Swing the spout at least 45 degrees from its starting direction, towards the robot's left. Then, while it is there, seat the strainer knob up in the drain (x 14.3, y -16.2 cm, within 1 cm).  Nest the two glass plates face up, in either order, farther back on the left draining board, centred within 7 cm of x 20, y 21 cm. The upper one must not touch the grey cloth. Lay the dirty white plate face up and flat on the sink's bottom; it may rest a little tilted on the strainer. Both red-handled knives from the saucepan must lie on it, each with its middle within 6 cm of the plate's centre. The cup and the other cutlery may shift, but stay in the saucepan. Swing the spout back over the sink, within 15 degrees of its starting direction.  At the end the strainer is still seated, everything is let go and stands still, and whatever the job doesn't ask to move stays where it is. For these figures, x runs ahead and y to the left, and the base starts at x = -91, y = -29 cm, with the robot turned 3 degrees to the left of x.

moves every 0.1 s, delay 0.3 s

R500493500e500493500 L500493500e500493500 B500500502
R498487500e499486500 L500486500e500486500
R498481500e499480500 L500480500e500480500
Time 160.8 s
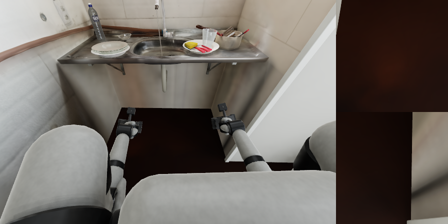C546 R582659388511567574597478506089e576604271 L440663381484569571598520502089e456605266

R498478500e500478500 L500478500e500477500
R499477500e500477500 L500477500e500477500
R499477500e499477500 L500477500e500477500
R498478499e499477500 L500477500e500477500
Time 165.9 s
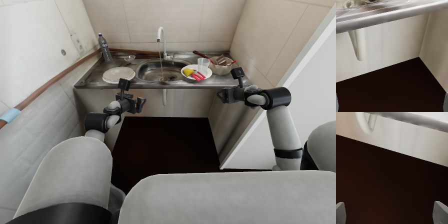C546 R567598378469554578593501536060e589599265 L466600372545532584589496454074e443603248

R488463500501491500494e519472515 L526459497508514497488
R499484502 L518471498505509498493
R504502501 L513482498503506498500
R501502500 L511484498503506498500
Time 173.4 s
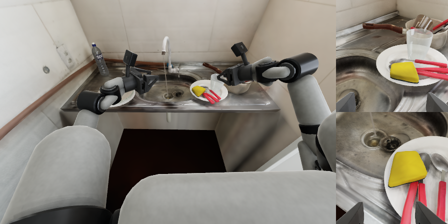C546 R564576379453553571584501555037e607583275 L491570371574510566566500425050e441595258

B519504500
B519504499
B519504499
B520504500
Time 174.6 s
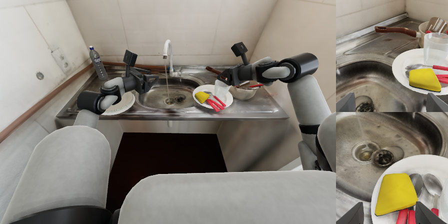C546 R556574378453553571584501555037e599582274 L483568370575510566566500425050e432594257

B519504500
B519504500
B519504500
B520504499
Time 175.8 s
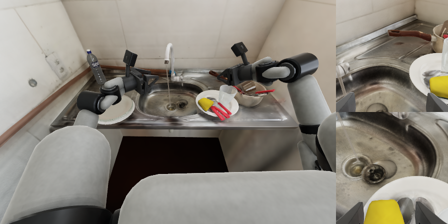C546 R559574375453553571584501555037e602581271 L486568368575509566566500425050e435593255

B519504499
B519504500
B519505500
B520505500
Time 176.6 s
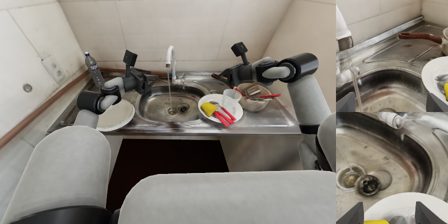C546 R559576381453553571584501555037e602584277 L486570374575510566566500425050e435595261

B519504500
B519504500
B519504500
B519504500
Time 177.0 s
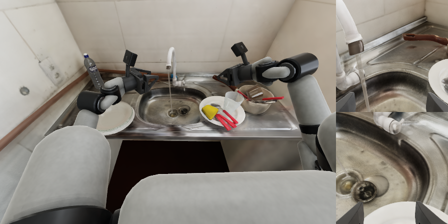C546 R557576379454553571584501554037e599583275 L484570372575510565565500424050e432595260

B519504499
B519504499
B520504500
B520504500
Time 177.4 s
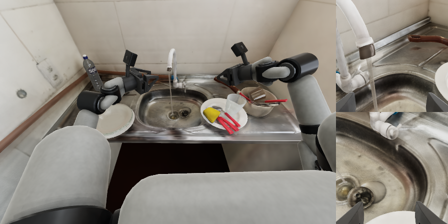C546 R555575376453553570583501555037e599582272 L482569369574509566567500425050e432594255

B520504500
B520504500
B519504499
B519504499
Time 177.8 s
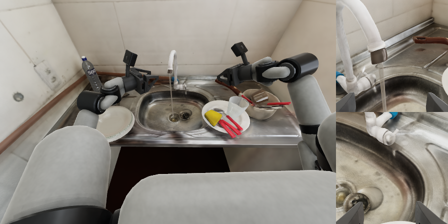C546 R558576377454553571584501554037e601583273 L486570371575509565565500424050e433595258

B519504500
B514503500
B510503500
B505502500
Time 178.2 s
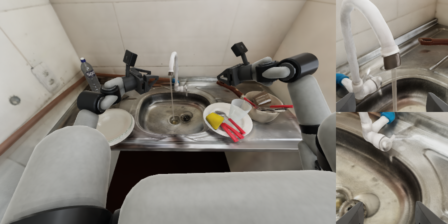C546 R559577380453553570583501555037e603584275 L486570372574509566566500425050e436596258

hold
hold
hold
L513501508
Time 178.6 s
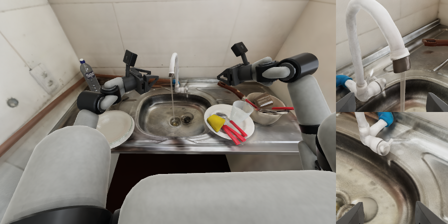C546 R557575378454553571584501554037e599582273 L484569371575509565566500424050e432594259

L525504516
L528503520
L523497521
L521497519
L517497517
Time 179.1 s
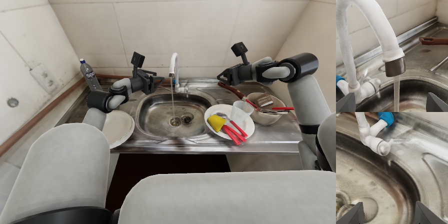C546 R557575378454553571584501554037e599582273 L491572374576511564565499424050e434594262

L512496512e503493513
L509496510e502493511
L509496509
L507497509
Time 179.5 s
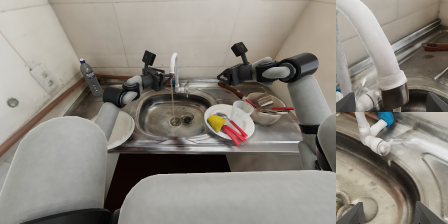C546 R557575378454553571584501554037e599582273 L499573381576510565565499424050e437593269

L507496508
L505496507
L506496507
L506497507
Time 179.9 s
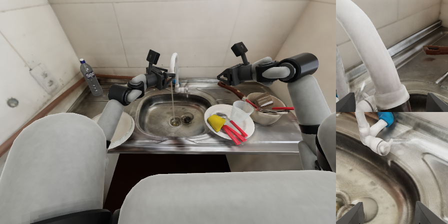C546 R557575378454553571584501554037e599582273 L502573384576510565565499424050e438592272

L505496506
L503496504501500500471
L501496503501500500471
L501496502501500500484
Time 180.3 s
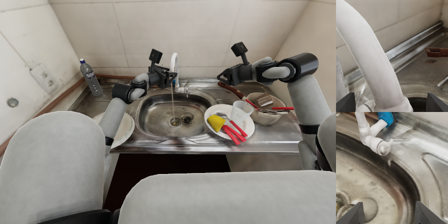C546 R557575378454553571584501554037e599582273 L505574385576510565565499424050e440591274

L501496502501500500495
L500496502501500500495
L501496502501500500495
L500496502501500500505
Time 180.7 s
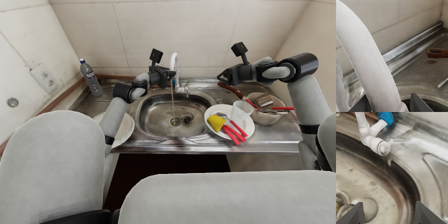C546 R557575378454553571584501554037e599582273 L505573386576510565565499424027e440591275

L500497501
L500496501
L500496502
L500497502
L500496501
L500496502
L500497502
L500496501
L500497501
L500496502
L500496502
L500497501
L486497507
L472498512
L470499513
L470499517
L472498519
L473498519
L500500500
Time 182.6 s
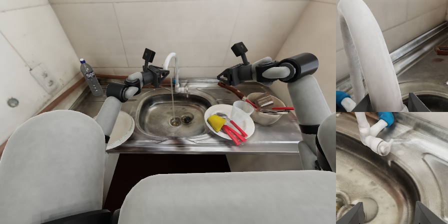C546 R557575378454553571584501554037e599582273 L497574389576509564564499424024e438590275

L500500500
L497499502
L497500502
hold
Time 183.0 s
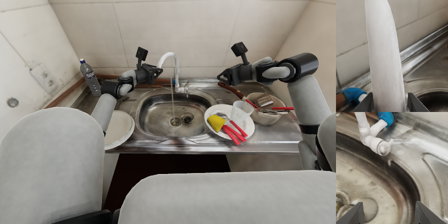C546 R557575378454553571584501554037e599582273 L490574394575510565566499424023e437587277

hold
L489501511
L481501520
L479500523
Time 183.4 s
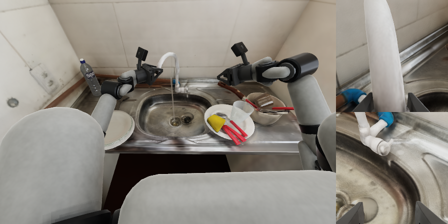C546 R557575378454553571584501554037e599582273 L490574394576509565565500424023e437587278

L488499513
L491498513
L491498514
L491498515
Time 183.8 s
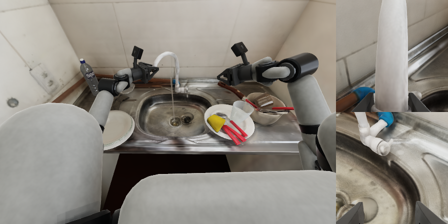C546 R557575378454553571584501554037e599582273 L485576400576510564564499423024e437584281

L493497512
L494497510
L494497509
L494497509
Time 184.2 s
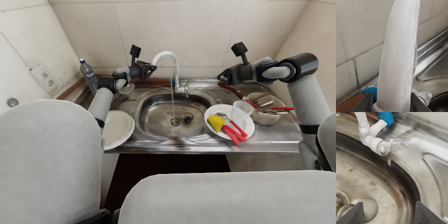C546 R557575378454553571584501554037e599582273 L482576405577510564564499423025e438582284

L494497509
L493497509
L494497507
L495497504500498500523
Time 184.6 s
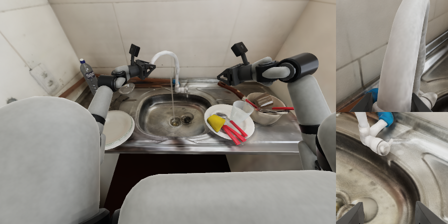C546 R557575378454553571584501554037e599582273 L480576407577510563564499423026e439580287

L496497503500498500522
L497497502500498500515
L499498501
L500498501
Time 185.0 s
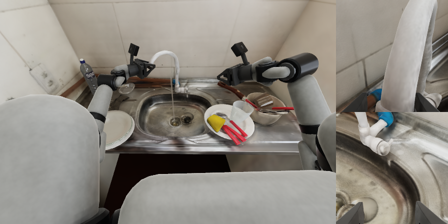C546 R557575378454553571584501554037e599582273 L479576409576509564564499423040e440579288

hold
hold
hold
hold
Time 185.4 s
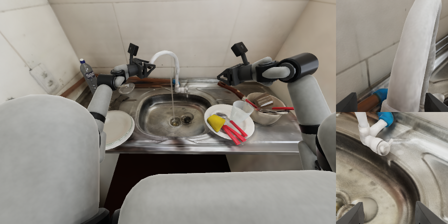C546 R557575378454553571584501554037e599582273 L479576410576510565565499424048e440579288

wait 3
R514497495497501498500 L490498490
R528496490493502496500 L481498481499500501500
R537494487492503495500 L474500475
R520497492495501498500 L484505483
R521499492494501498500e517479493 L500512484496501503500
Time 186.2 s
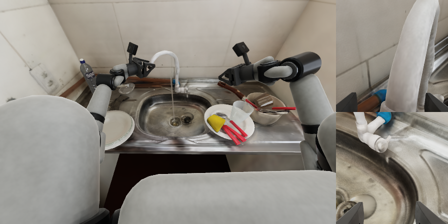C546 R560575377456556570585501553037e600581273 L477574408575509565565500424048e439580287

R526499488492501497500e522472491 L511515480493501506500
R540495489492504494500 L512517477493500508500
R525496493495503496500 L506513485495500505500
R521498491494501498500 L510515485494500505500
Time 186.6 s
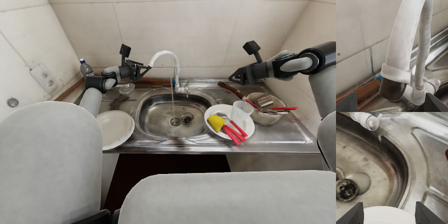C546 R572574372459565565586502551037e607573271 L473576400574516566566500425048e433581280

R527498488492501497500e517470489 L516519482492499507500
R538496487491504495500e520462486 L522523477491500509500
R524498492495503497500 L513515486495500506500
R523499492495502497500 L511515487495499506500
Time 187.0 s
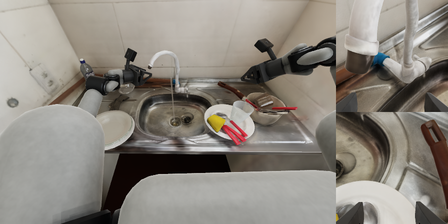C546 R581572369465571561587502549037e612566268 L476581395571526565568499426048e431582277

R528501488492502497500 L514519483493498508500
R537498486490503496500e512461486 L521522477491500509500
R523498491494502497500e508470490 L512515486494500506500
R523500490494502497500 L511514489495500506500
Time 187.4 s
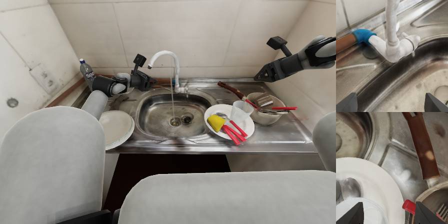C546 R592571366471577557589501545037e618555264 L482588389567539563569499428048e430582275

R528501487492502497500 L515518487493499509500
R536499486491503496500 L522522483492500510500
R523499492494502497500 L513508492496501505500
R522502491493502497500 L513508495496501505496
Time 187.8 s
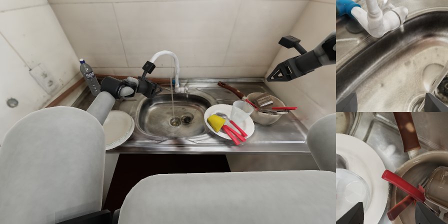C546 R604569361476584549591501542037e621543261 L489598382560555558570498429048e430582275

R529501488492502497500 L516516493493500508500
R538498486491504495500 L523523490491501509500
R522502490494502497500 L513512496495500505500
R507506495496501500500 L512511497496500505493
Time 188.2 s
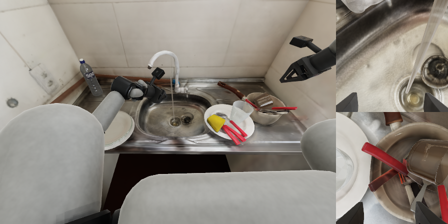C546 R613568358481588543592500540037e621537259 L494603379556563554570499429046e432582278

R500504498 L515519495493500508493
L521523491491501508500
L514511496496500505500
L510506499497500504500
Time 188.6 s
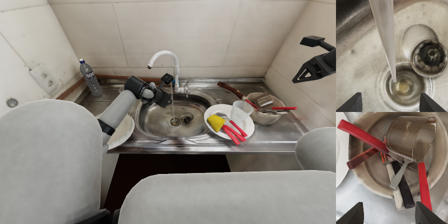C546 R621568356485591538593499538037e621534258 L500611376549573547570499429039e436581282

L508510497496500505500
L510511496496501504500
L509508497497501503500
L505506498497500503500
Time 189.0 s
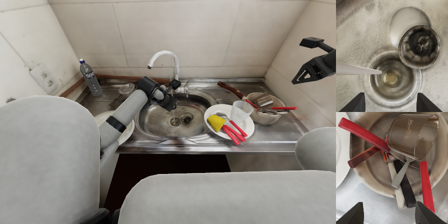C546 R621569355485591538593500538037e621534259 L505618374543580541570499429037e442581286

L506504498498500503500
L506504498498500503500
L506505498498500502500e503492506
L505505498498500502500e502491506
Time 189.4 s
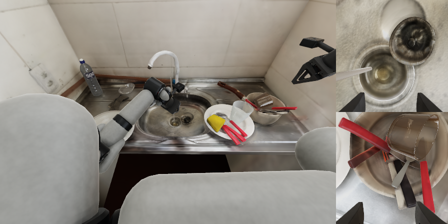C546 R621569355485591538593500538037e621534259 L508621372540584537570499429037e445581289

L504502499
L502499501
L503499500
L503499500
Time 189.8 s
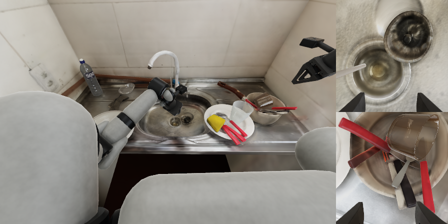C546 R621569355485591538593500538037e621534259 L510624371536586535571499429037e447579290

L503499499
L502499499
L502498500
hold
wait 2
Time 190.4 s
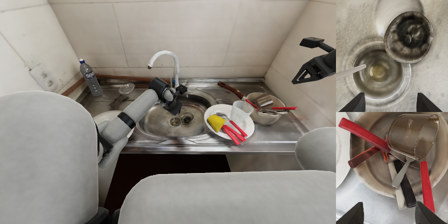C546 R621569355485591538593500538037e621534259 L510624372536586535570499429037e447579291

hold
L508511504
L516523507
L514519505
L515517506
L517523509
L514520505
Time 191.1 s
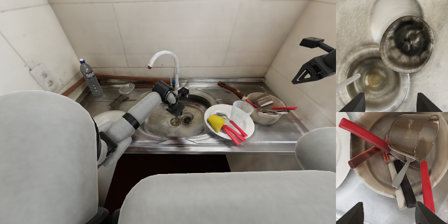C546 R621569355485591538593500538037e621534259 L514631373537587534570499429037e451580292

L515515504
L513514506
L512517504
L509509501
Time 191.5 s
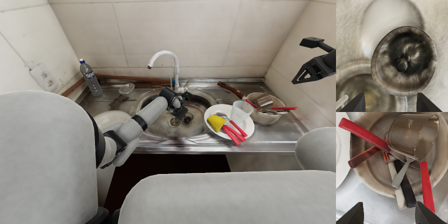C546 R621569355485591538593500538037e621534259 L519638376536586535571500429037e456581294

L507507500
L505508501
L504509500
L504506500
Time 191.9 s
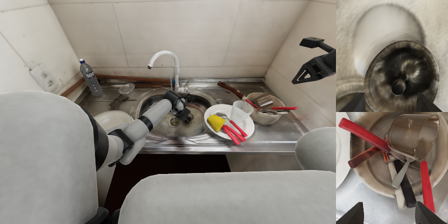C546 R621569355485591538593500538037e621534259 L522643378536586536571500429037e461581295

L504506500
L503507499
L504507499
L504506499
